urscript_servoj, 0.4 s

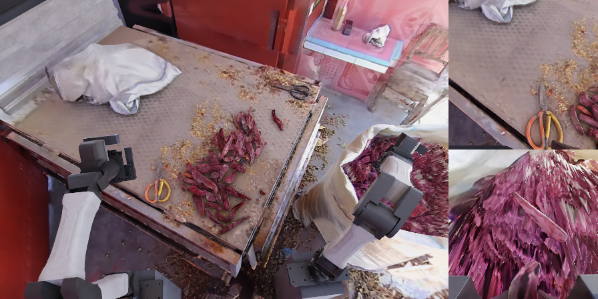R joints -45 103 71 -15 6 9, 309 -641 82, 40 -55 -73, -83 -56 -3, 34. L joints 0 73 71 -41 1 -1, 337 306 215, 72 -1 -69, 0 -100 2, 73. Camera -127 -5 971, 57 -4 -82, -10 -99 -3
servoj([-0.7939, 1.8031, 1.2359, -0.2559, 0.1061, 0.1559]) # right
rq_move(136) # right
servoj([-0.0033, 1.2773, 1.2307, -0.7166, 0.0098, -0.0186]) # left
rq_move(4) # left

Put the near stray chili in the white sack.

servoj([-0.7996, 1.8180, 1.1943, -0.2399, 0.1396, 0.1657]) # right
rq_move(140) # right
